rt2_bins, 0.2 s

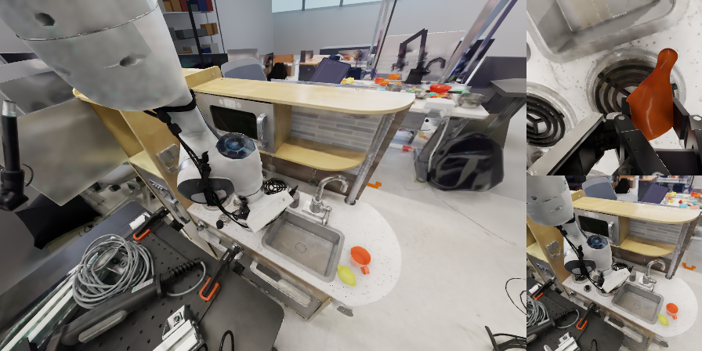R 537 -57 78, 18 12 -98, -94 31 -13, 41. Camera 291 -296 574, 58 44 -68, 55 -83 -7

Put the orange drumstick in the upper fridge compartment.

0 128 127 128 128 128 128 252
